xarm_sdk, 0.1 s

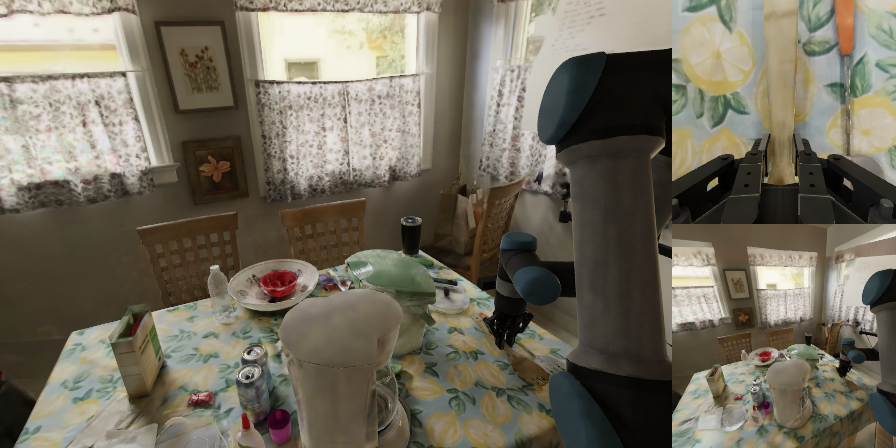R 351 -301 50, 0 1 -100, -59 -81 -1, 20. Camera 156 522 693, 64 -68 -36, -74 -67 -6
arm.set_servo_cartesian([351.4, -301.3, 50.2, -179.6, 0.4, -35.8])
arm.set_gripper_position(196)

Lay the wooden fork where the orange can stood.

arm.set_servo_cartesian([339.3, -228.2, 47.5, -179.8, 0.0, -25.5])
arm.set_gripper_position(0)
